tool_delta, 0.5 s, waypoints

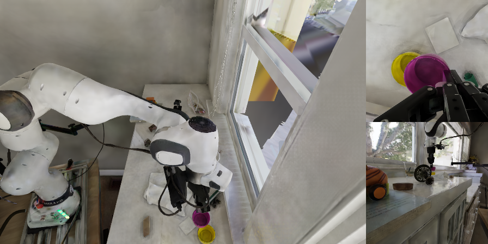R 54 665 317, 2 99 -15, -24 15 96, 4. Camera 753, 0 66 75, 100 0 0

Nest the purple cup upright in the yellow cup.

R488493490501499502497
